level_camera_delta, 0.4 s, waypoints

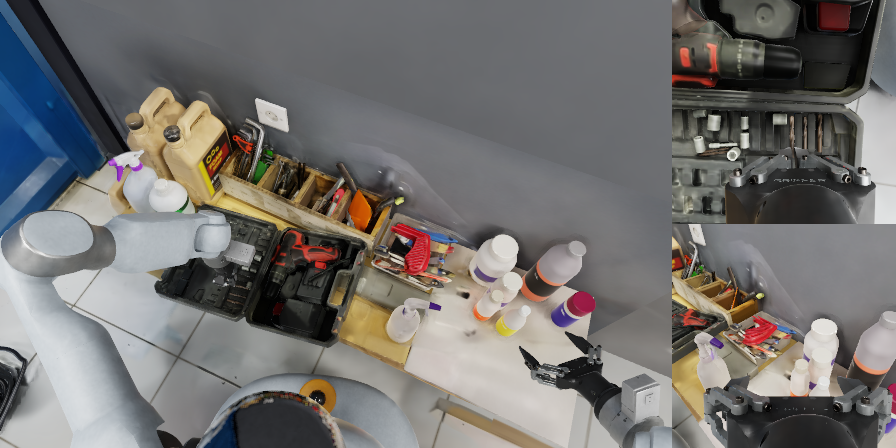R 427 911 241, -24 60 76, 95 1 30, 102. L -263 1168 458, 0 100 0, -25 0 -97, 5. Camera 1209, 1 88 48, 100 -1 0

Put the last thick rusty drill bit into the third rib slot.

L499513501500500500495
